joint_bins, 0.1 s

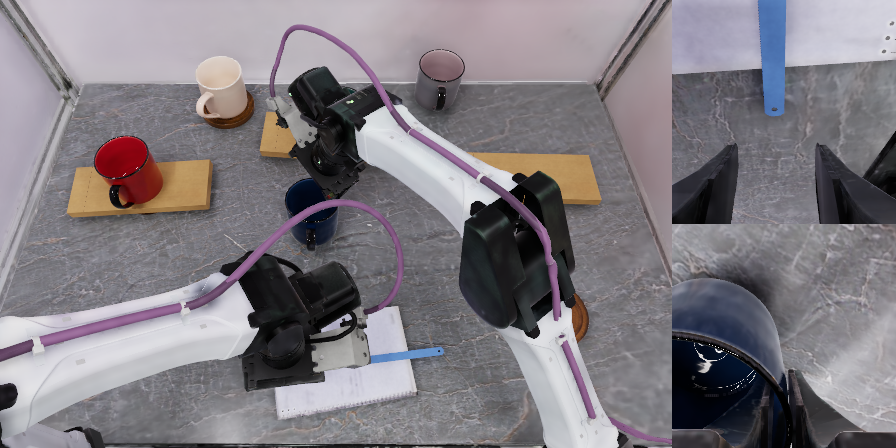R joints 36 138 125 -53 -1 -4, 431 10 62, 30 25 -92, 65 -76 0, 6. L joints -58 96 62 -58 0 25, 144 101 61, 0 1 -100, -99 -12 0, 36. Camera 1 -5 718, 49 0 -87, 0 -100 -1

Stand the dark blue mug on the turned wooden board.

128 127 133 122 128 128 0 128 128 128 128 128 128 110
